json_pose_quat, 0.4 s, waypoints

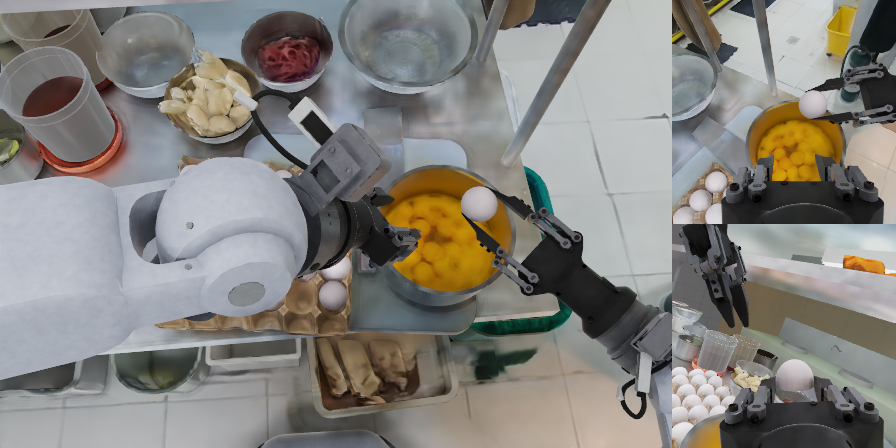R 382 -230 273, 76 65 0, 60 -70 38, 42. L 359 -128 309, 35 -51 -78, -85 -53 -3, 48. Camera 118 -36 865, 39 -3 -92, -7 -100 0
{"right": {"position": [0.382, -0.230, 0.273], "rotation": [0.112, -0.602, -0.368, -0.699], "gripper": 0.042}, "left": {"position": [0.359, -0.128, 0.309], "rotation": [0.148, 0.823, -0.462, 0.294], "gripper": 0.048}}

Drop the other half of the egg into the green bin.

{"right": {"position": [0.383, -0.333, 0.258], "rotation": [0.107, -0.633, -0.330, -0.692], "gripper": 0.000}, "left": {"position": [0.341, -0.035, 0.241], "rotation": [0.134, 0.780, -0.577, 0.204], "gripper": 0.047}}
